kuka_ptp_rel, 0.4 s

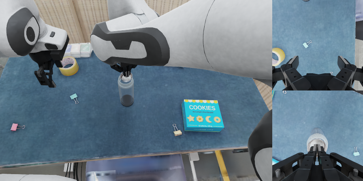R joints 12 1 23 -123 1 124 143, 443 56 245, -1 1 -100, -43 90 2, 2. L joints 1 -27 7 -146 3 119 50, 391 306 279, -1 0 -100, -100 0 1, 85. Camera -1 4 800, 55 2 -84, 4 -100 0

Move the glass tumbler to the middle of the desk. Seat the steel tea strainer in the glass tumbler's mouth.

R: PTP_REL {A1 -0.28, A2 0.08, A3 0.33, A4 0.10, A5 -0.17, A6 -0.04, A7 0.13}
R: GRIP(0.1)
L: PTP_REL {A1 0.03, A2 -0.17, A3 0.02, A4 -0.20, A5 0.06, A6 0.07, A7 0.08}
